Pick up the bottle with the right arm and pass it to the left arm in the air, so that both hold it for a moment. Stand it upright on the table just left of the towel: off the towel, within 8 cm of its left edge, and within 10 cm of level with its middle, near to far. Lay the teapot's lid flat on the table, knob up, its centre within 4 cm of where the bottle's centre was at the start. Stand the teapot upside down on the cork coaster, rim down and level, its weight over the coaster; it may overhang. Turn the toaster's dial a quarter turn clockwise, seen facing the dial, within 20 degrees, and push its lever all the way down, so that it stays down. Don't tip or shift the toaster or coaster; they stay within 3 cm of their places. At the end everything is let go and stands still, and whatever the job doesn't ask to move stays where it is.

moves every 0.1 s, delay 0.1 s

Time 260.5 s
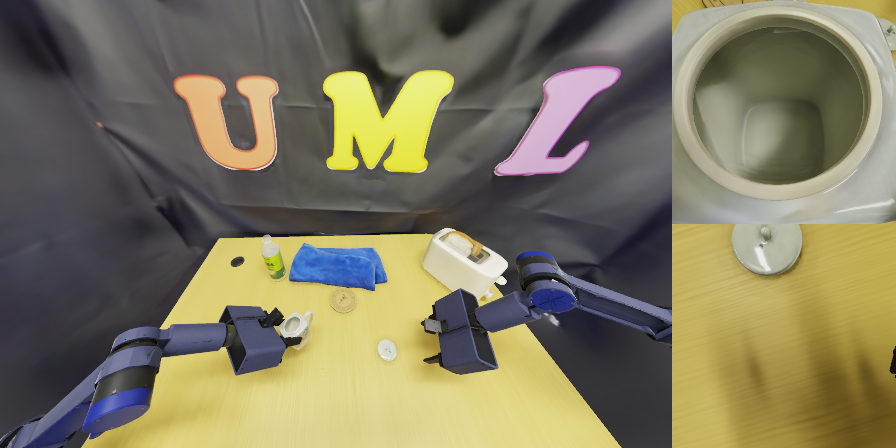C539 R557638297464593510526500597082e664568257 L473630301562571534568473432063e366622230

L514492518488483486490e510503503
L514491518487483486490e511502504
L514491519487483485490e511502505
L514491520486483484490e511502504
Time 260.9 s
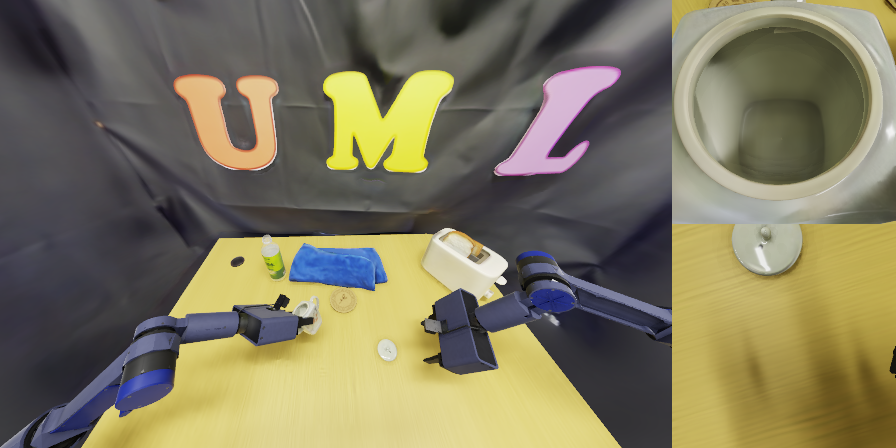C539 R557638297464593510526500597082e664568257 L479627308567564538574447459063e371623232

L514490519485483484490e512502505
L514490519485483484490e512502505
L514490519485484484490e512501504
L513490518485485483490e511501504
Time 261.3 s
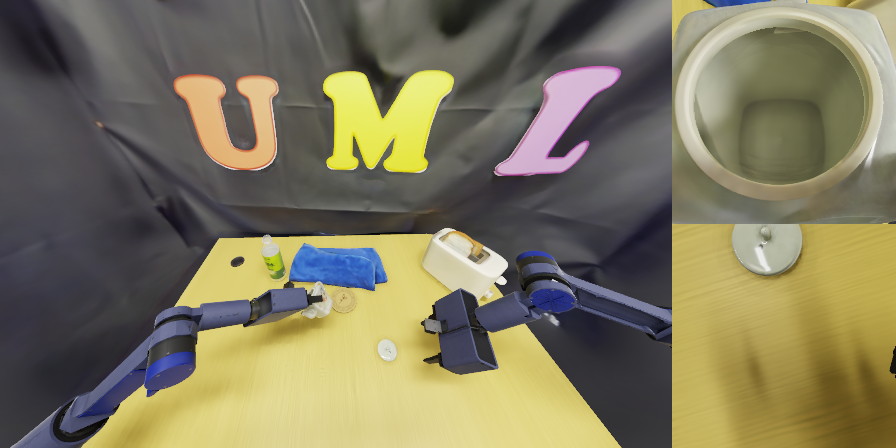C539 R557638297464593510526500597082e664568257 L485623317571556543564424494063e376624234

L513489518486485483490e511501503
L512490517486486484490e511501504
L511491516486488485490e511501504
L510492515486489485490e510501504
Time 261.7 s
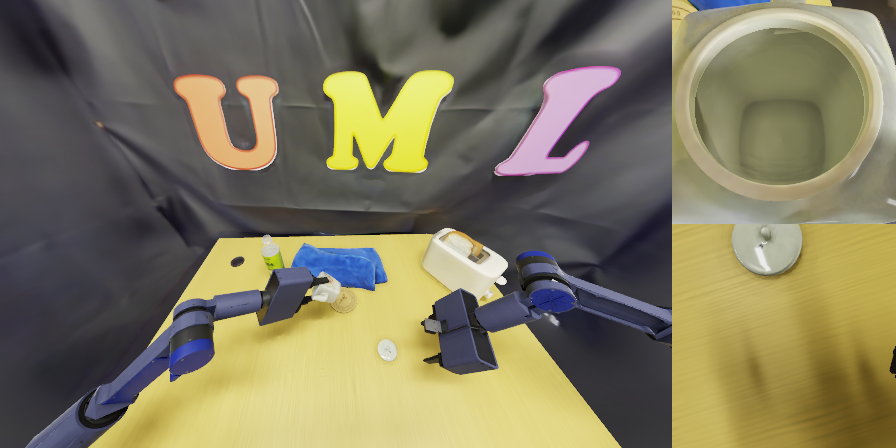C539 R557638297464593510526500597082e664568257 L490619325574548547541412525063e380624236

L510491514487489486490e509501503
L509492512488490487490e509501503
L507493511490492488490e507501502
L506494510491493489490e506500502
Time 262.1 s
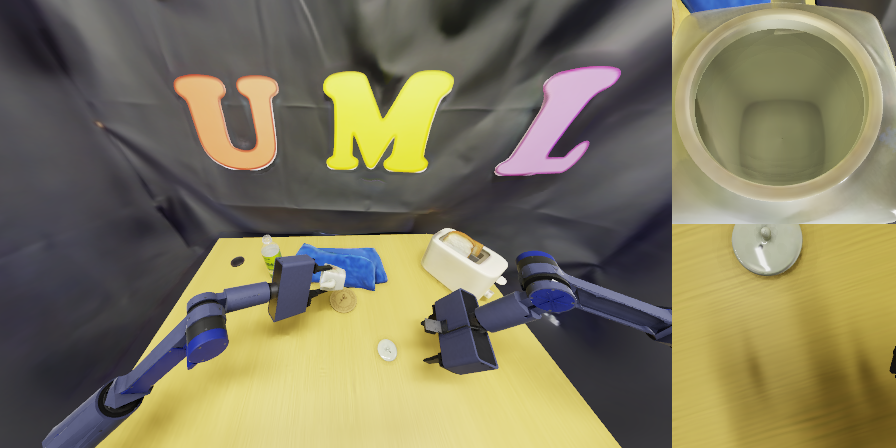C539 R557638297464593510526500597082e664568257 L494615331575542551517413547063e384624237

L505495508492494491490e506500502
L504496506494496493490e505500501
L503497505496497495490e504500501
L502498503497498497490e502500501
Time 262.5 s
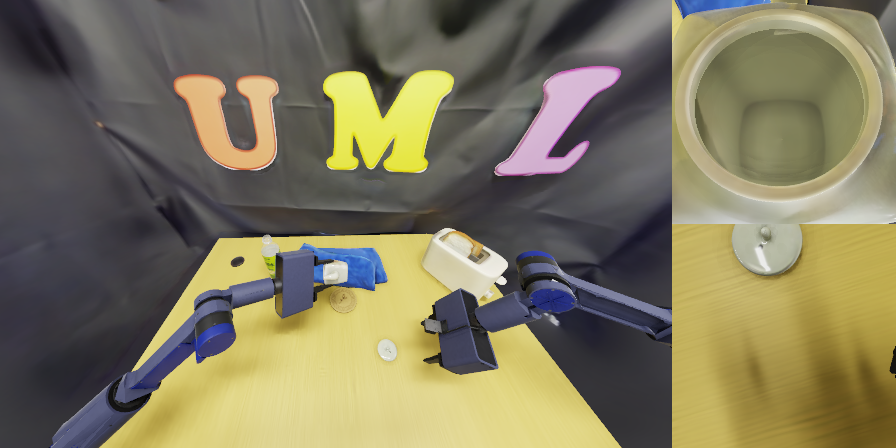C539 R557638297464593510526500597082e664568257 L496613334576538553502418557063e387624238

Le501500500
hold
hold
hold
